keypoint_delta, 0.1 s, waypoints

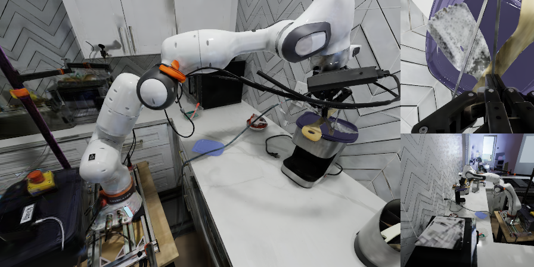R 434 275 513, 34 94 2, -87 31 38, 5. Camera 573, -1 57 82, 100 2 0

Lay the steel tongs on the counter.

R483461496496502503506499499
